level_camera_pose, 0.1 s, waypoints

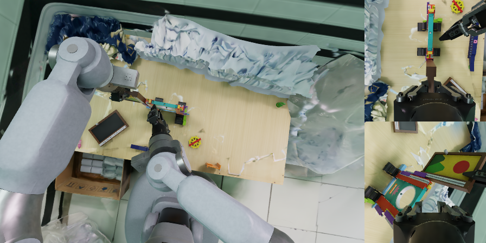R -102 684 88, -19 76 62, -43 -64 64, 32. L -201 659 143, 0 100 0, -18 0 -98, 12. Camera 987, -1 100 6, 100 1 0
R474671272481576562457436564032 L450665286500600500482500402012

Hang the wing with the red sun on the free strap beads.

R475671272481576562457437564033 L450667286500600501482501402000
